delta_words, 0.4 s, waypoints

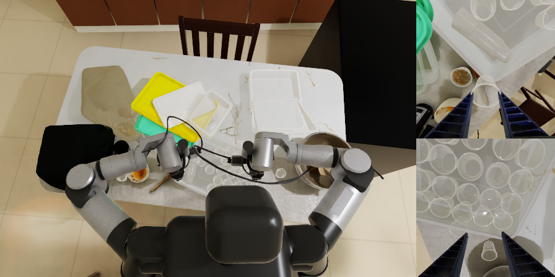R 204 1093 237, 1 100 0, 11 0 99, 55. L -141 1078 223, 1 100 0, 48 0 -87, 41. Camera 1204, 0 95 32, 100 0 0

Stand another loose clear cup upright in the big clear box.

R right 129 down 23 near 6 tipnear 1 ccw 13 open 1 L right 150 down 25 away 70 ccw 18 close 1
